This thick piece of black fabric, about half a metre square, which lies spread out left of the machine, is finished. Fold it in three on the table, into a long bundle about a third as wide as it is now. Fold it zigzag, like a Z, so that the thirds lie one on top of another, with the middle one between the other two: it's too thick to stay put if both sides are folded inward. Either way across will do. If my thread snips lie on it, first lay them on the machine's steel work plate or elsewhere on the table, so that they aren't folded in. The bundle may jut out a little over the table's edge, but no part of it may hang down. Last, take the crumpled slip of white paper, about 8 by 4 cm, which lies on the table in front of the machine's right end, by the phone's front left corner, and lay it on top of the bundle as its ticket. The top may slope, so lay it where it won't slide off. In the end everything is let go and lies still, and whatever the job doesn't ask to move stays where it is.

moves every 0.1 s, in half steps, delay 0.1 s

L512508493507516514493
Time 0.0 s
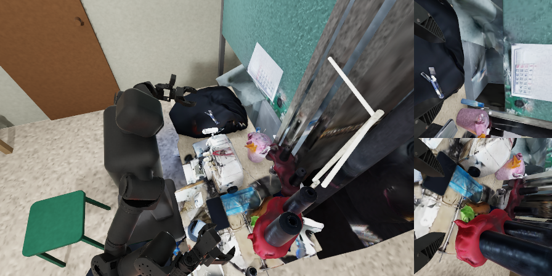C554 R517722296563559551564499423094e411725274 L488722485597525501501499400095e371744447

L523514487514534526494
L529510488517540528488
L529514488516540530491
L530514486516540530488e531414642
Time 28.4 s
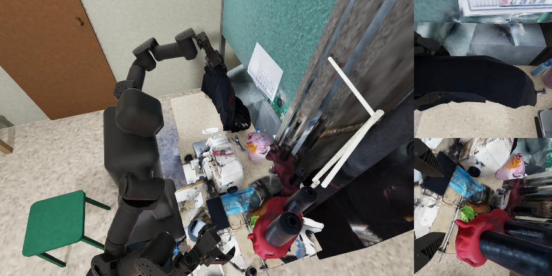C554 R517722296563559551564499423094e411725274 L521698508542591503413541473034e415672510

L542568506509502468490
L524568499509504465490
L507566493510504463490
L498564489511504462490
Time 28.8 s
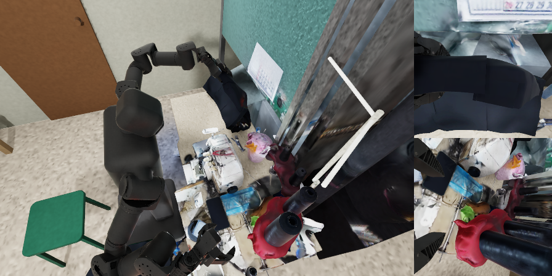C554 R517722296563559551564499423094e411725274 L533710512567573511430568477034e407678511

L491562485512504460490
L488562485512502460490
L487560484513502463490
L485560483513504463490
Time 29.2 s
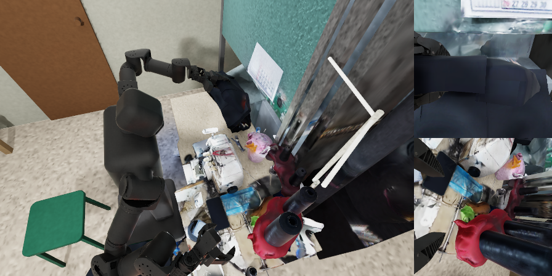C554 R517722296563559551564499423094e411725274 L533720512587546517456589486034e395681510

L488542485506504480490
L490526486
L493516488
L495516489
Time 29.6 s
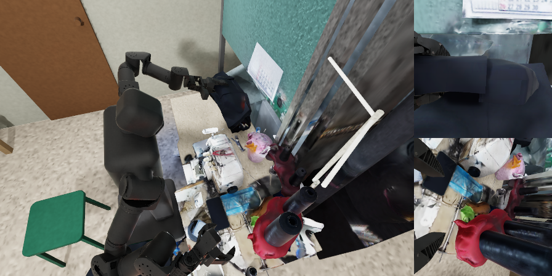C554 R517722296563559551564499423094e411725274 L532724512593532518469595491034e392682510

L495516489
L495516489
L497514491
L497510493
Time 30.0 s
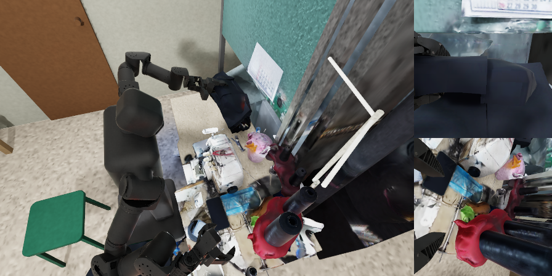C554 R517722296563559551564499423094e411725274 L531725511593533518468594491034e392682510

L498506496
L499504497
hold
hold
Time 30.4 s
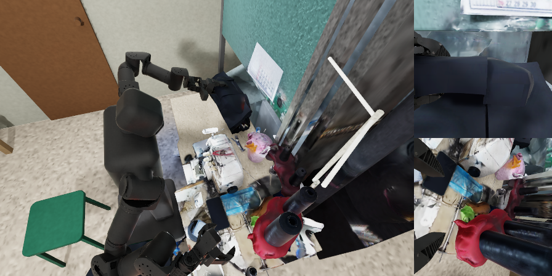C554 R517722296563559551564499423094e411725274 L531726510593534517468594490034e392682510

hold
L500510500503500488490
L500522500505500477490
L502524501508500477490
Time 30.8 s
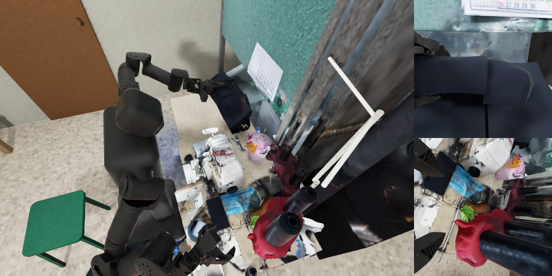C554 R517722296563559551564499423094e411725274 L531727510594530517471595491034e392682510

L502522501507500478490
L503522502507500483490
L503520502505500484490
L503520502505500484490
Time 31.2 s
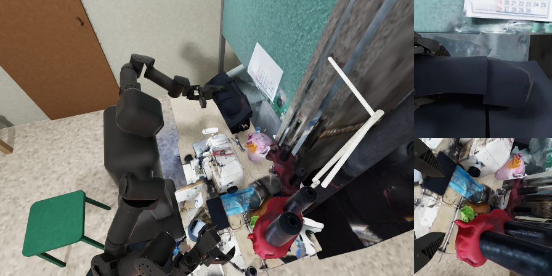C554 R517722296563559551564499423094e411725274 L531732510597513519488599495034e396686510

L503520502506500487490
L502512501504500493490
L502504501
hold
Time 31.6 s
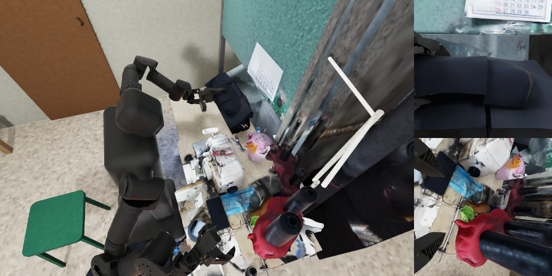C554 R517722296563559551564499423094e411725274 L532735511598506519495600498033e399688510

hold
hold
L489494498501500498520
L478490497501500498520
L454500494500500500521
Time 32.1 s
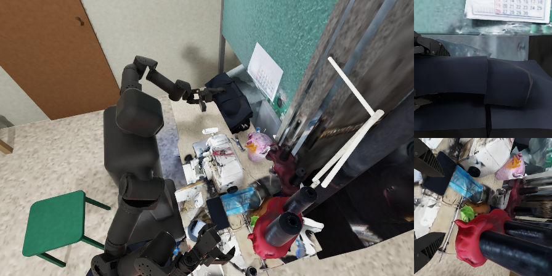C554 R517722296563559551564499423094e411725274 L531735510598505519495600498040e397688510

L436510492500500500511
L428520489499500502507
L426520489
L431516485499500502506
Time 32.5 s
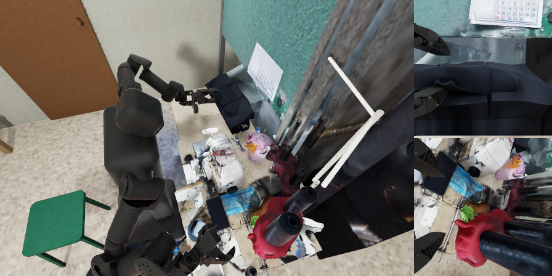C554 R517722296563559551564499423094e411725274 L518736508598505518496600498057e389684509

L432518479499500502505
L444508454481506518505
L454502432460514536500
L468476421455516535500
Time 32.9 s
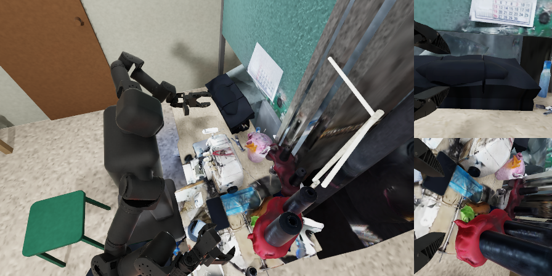C554 R517722296563559551564499423094e411725274 L505740500598517513485598487062e379678506

L471474421455516535500e456446476
L471472416456516534505e468450479
L468478417457516536505
L468478417455516535506
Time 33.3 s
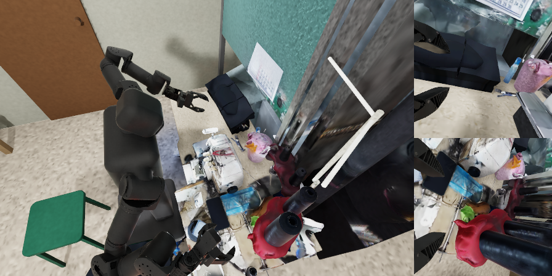C554 R517722296563559551564499423094e411725274 L498736481589544491456580459065e369669502

L472474419456516534500
L471476421458518535505
L472476419456518534500
L473480420455516535505
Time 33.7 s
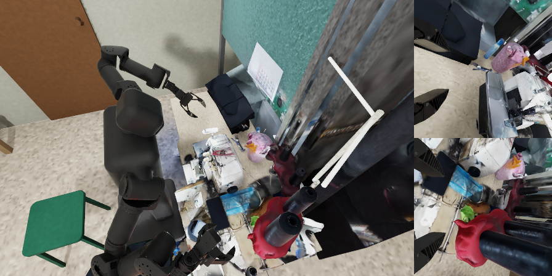C554 R517722296563559551564499423094e411725274 L491733463571559462432547444070e368667501

L472484419456516538500e534504518
L473488418458516535500e539506521
L471496416461516534500
L466502403479516522500
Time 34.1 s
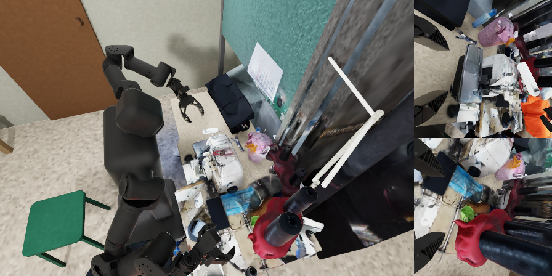C554 R517722296563559551564499423094e411725274 L485730444549558435417508445074e374669504

L463506392498516506500
L459512380503516502500
L458516379502516504500
L458520379504518505500
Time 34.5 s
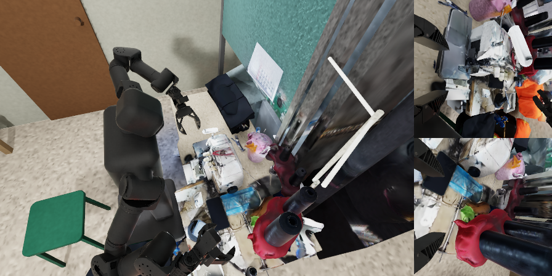C554 R517722296563559551564499423094e411725274 L478732422539559429412501453074e384675507

L459520380505518503500
L470522382503518502500
L481528387502516501500
L493532402501510503500e625604470
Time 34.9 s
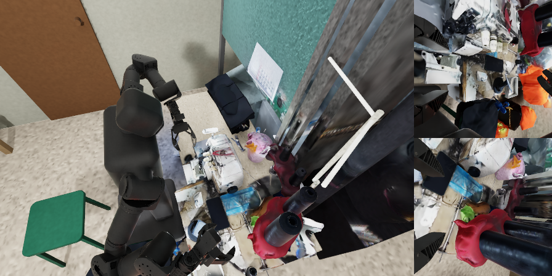C554 R517722296563559551564499423094e411725274 L472737398530562427407501463074e405689509

L501536415e606600455
L515538419
L518546421
L522548423
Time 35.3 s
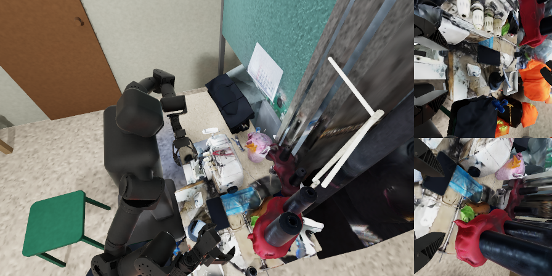C554 R517722296563559551564499423094e411725274 L474744380528562426406501466074e428708501

L521550425
L522550426
L521552425
L523552424e533556424
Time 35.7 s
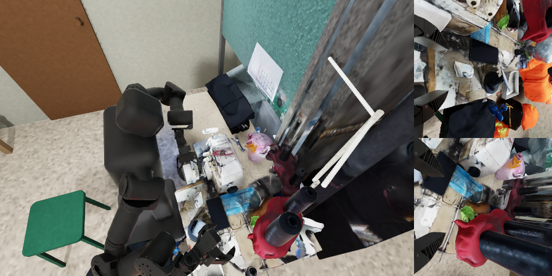C554 R517722296563559551564499423094e411725274 L479752366527561426406501466074e440718488

L523552424e526552421
L508532455
L498514489
L499506502
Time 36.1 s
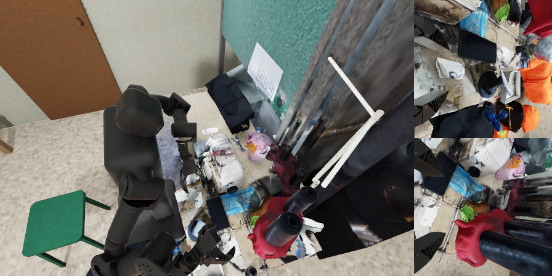C554 R517722296563559551564499423094e411725274 L483760352527561426406500466074e446727475

L499504502
L499504502
L499504502
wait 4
L507514483500510500500
L515526467500522500500
L519530467501520498500
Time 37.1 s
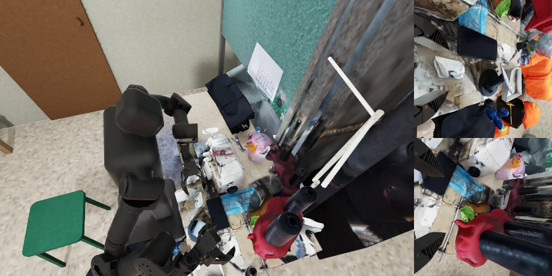C554 R517722296563559551564499423094e411725274 L484762349522562424404499472074e448727474

L520530470501514498500
L510524473501508498500
L507520478
L502510487500500500460
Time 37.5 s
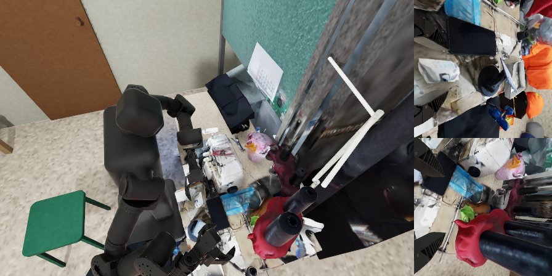C554 R517722296563559551564499423094e411725274 L487768344516562423402500480074e452726469

L501504496500500500460
L501500498500500500461
L502506504502500501479
L503508507503498499487
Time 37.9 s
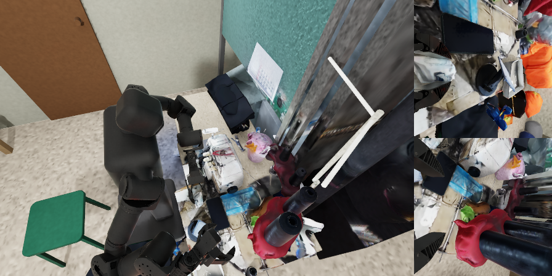C554 R517722296563559551564499423094e411725274 L487767342515561422402500481042e453726468

L503508507503498499487
L501508506502500501487
L502508504
L502508504
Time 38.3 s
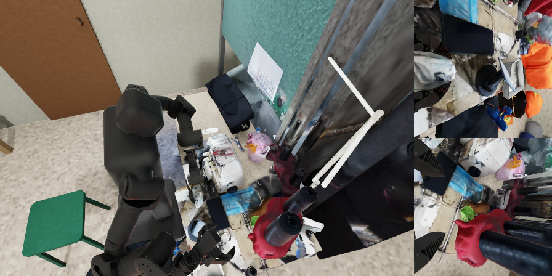C554 R517722296563559551564499423094e411725274 L487767342515561422402500481042e453726468

L501508506
L501508506
L501508506
L501508506
L501508506
L501508506
L501508506
L501508506
L501508506
L501508506
L501508506
L501496506
L500484507
L496468517501492498490
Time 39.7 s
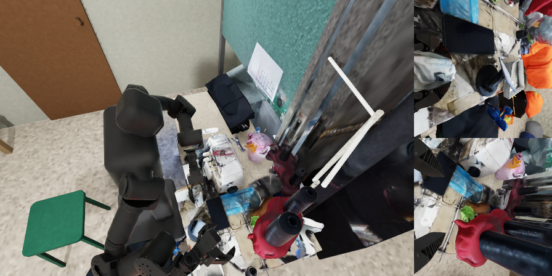C554 R517722296563559551564499423094e411725274 L487767343515562423402499481042e453726468

L494452524499484497490
L487446527496482499490
L487446530496482499490
L492466516498490499490
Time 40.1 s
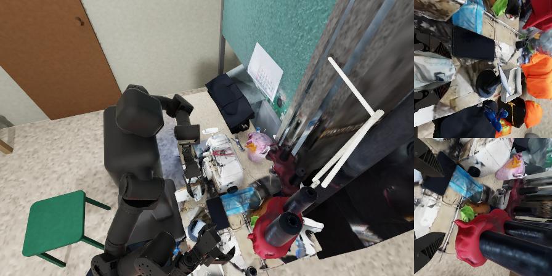C554 R517722296563559551564499423094e411725274 L485760349524563426405500469042e450727471

L498482499
L499492494
L498492496e494508498
L499492497
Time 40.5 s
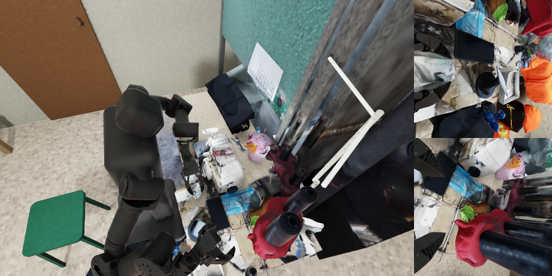C554 R517722296563559551564499423094e411725274 L485758351526563427406500467042e449728472

L499490494
L501494496
L499496497
hold
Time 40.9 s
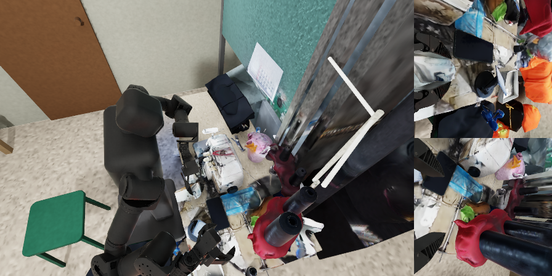C554 R517722296563559551564499423094e411725274 L484757350526562426406500467042e448728471

hold
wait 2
L489482543
L476462584
L476452602
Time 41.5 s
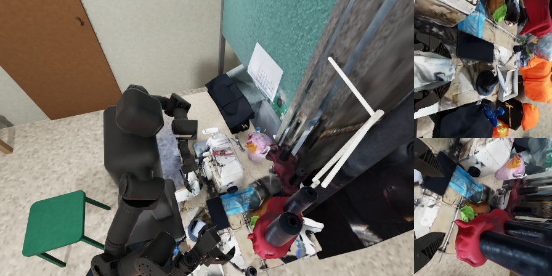C554 R517722296563559551564499423094e411725274 L482754355525562426406499467042e445726476

L473450599
L475450601e421450587
L475450601e409440584
L477454600
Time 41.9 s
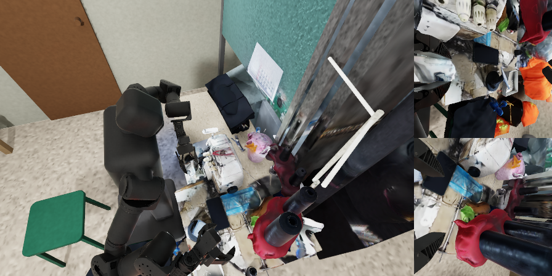C554 R517722296563559551564499423094e411725274 L476745376525562426405500467042e431715494

L482456601
L495462607499494497490
L504466610499488497490
L512474616500482500490
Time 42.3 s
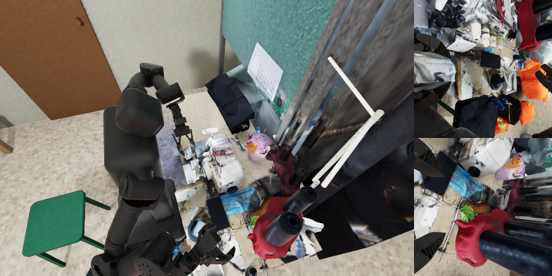C554 R517722296563559551564499423094e411725274 L473735397527561426406500465042e408695508

L523478618500480500490
L531482623500480500490
L533484625500480500490
L537486622500478500490e455416473
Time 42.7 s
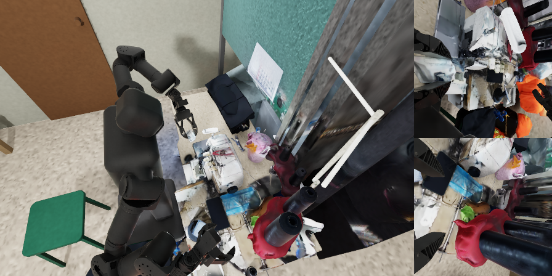C554 R517722296563559551564499423094e411725274 L477730418536560428410500456042e387672509

L543486620498478499490e472438477
L546490616498482499490
L551492615498482499490
L560492613498482499490
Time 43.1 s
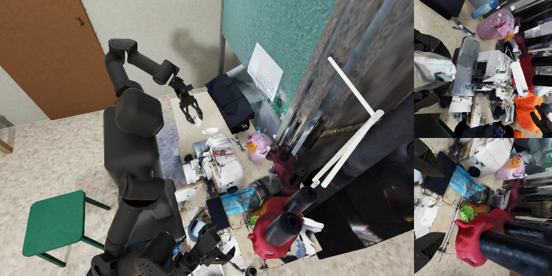C554 R517722296563559551564499423094e411725274 L487727445547558434418501443042e380660505

L564490609498484496490
L570490608496486495490
L570494608498484496490
L570494608498484496490
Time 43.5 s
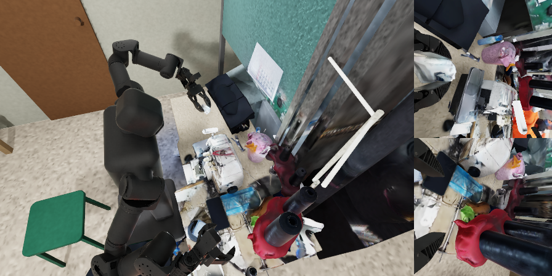C554 R517722296563559551564499423094e411725274 L500725467555556438425501434042e384666507

L571492607498486496490
L572492609498484496490
L571488607497484493490
L573488608497484493490
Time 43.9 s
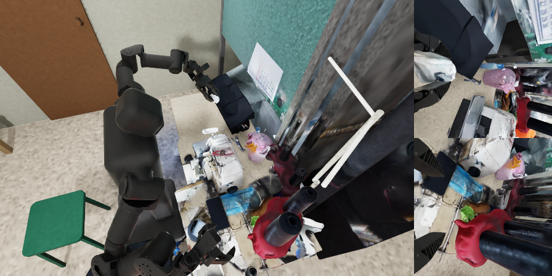C554 R517722296563559551564499423094e411725274 L514725488562554443432501427042e392678510

L573488608496484495490
L570490601496484495490
L567492594497484493490
L550512559496490495490e558550488
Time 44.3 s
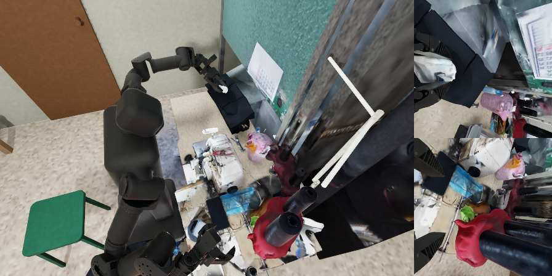C554 R517722296563559551564499423094e411725274 L528724509569551449440502420042e405692510

L533532526e542544487
L522550503
L519554493
L511546495
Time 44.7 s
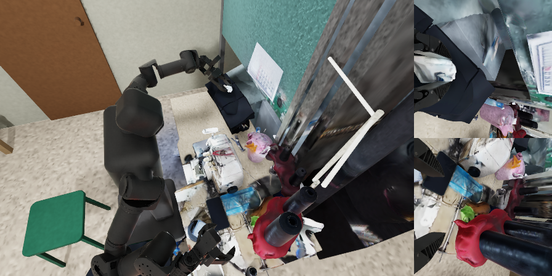C554 R517722296563559551564499423094e411725274 L535731514571549450442502419042e413700507

L504532498
L502514501
L500506500
L499504502
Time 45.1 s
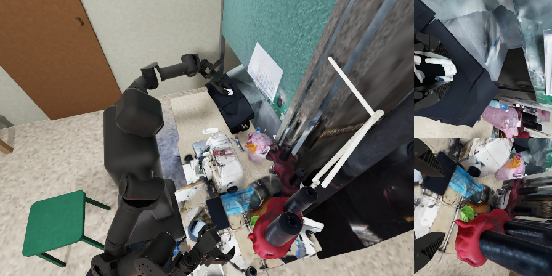C554 R517722296563559551564499423094e411725274 L536736513571549450442502419042e414702506

L499504502
L499504502
L499504502
hold
hold
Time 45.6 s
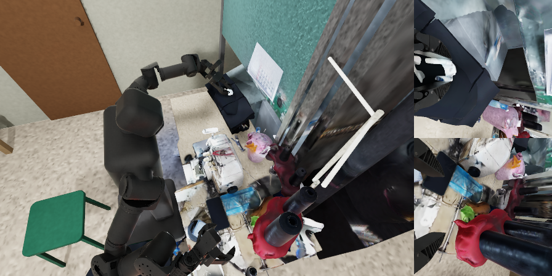C554 R517722296563559551564499423094e411725274 L536736513571549450442502419042e414702506

hold
hold
hold
hold
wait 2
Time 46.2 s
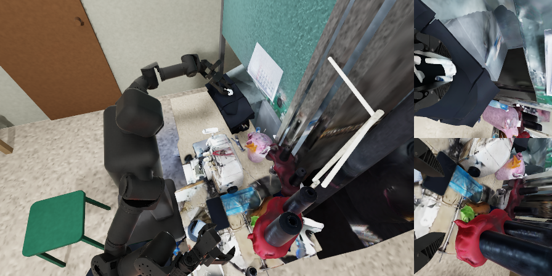C554 R517722296563559551564499423094e411725274 L536736513571549450442502419042e414702506

hold
hold
hold
hold
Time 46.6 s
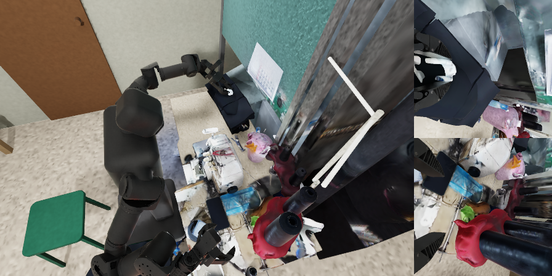C554 R517722296563559551564499423094e411725274 L536736513571549450442502419042e414702506

hold
hold
hold
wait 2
L500500500500500500514
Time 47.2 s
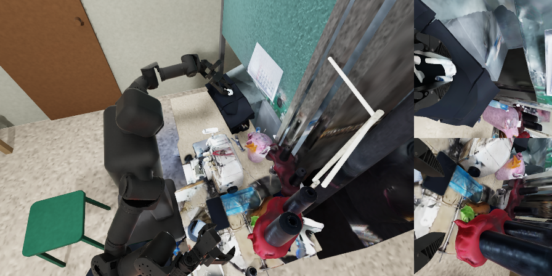C554 R517722296563559551564499423094e411725274 L536736513571549450442502419042e414702506

L500498500500500500511
L500498500500500500520
L501496498500500500515
L501494498500500500510
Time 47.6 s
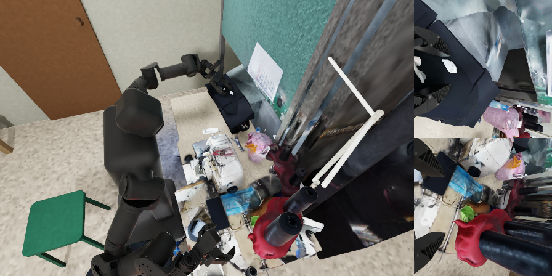C554 R517722296563559551564499423094e411725274 L536737514571550451442501418057e414702506

L502492497
L503492499
L502492501
L502492501
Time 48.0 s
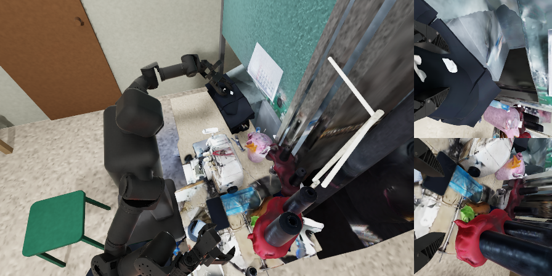C554 R517722296563559551564499423094e411725274 L536737513571550451442501418063e414702506

L502494501
L503494499
hold
hold
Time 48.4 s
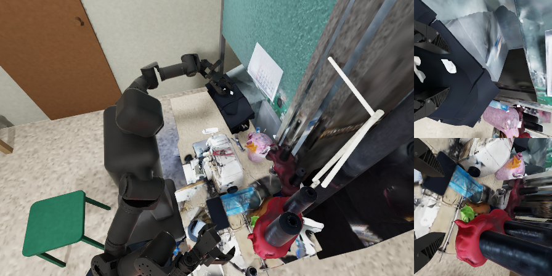C554 R517722296563559551564499423094e411725274 L536736513571550451442502418063e414702507

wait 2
L493486503
L485472509
L467458517
L456454519
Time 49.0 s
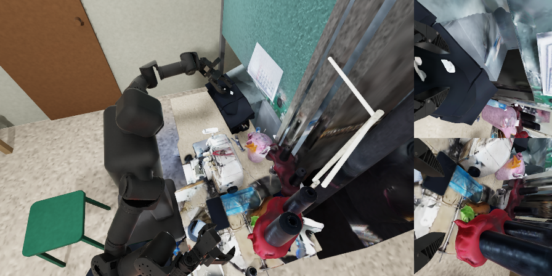C554 R517722296563559551564499423094e411725274 L534732514571549450442501418063e412699507

L445452521
L439454520
L438454521
L438456521
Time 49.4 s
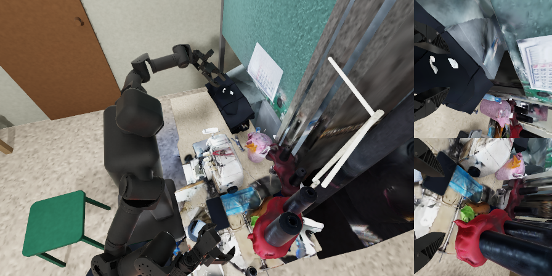C554 R517722296563559551564499423094e411725274 L524722518572549451443502418063e403692510

L462476514
L488498504
L498506496
hold
